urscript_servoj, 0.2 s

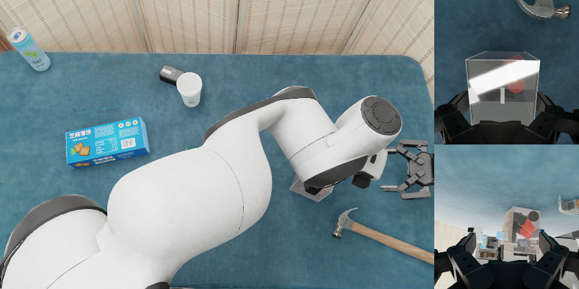R joints -44 39 6 -103 45 98 -17, 510 -433 94, 12 86 -49, -99 9 -9, 85. L joints -27 43 -24 -87 24 125 8, 497 -259 103, 4 3 -100, -92 39 -3, 85. Camera 245 -27 865, 38 2 -93, 4 -100 0
servoj([-0.7722, 0.6776, 0.0993, -1.7976, 0.7927, 1.7060, -0.2935]) # right
rq_move(0) # right
servoj([-0.4698, 0.7525, -0.4269, -1.5160, 0.4196, 2.1877, 0.1443]) # left
rq_move(1) # left

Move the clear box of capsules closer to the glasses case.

servoj([-0.4696, 0.8104, -0.4427, -1.4479, 0.3897, 2.1718, 0.1626]) # left
rq_move(0) # left
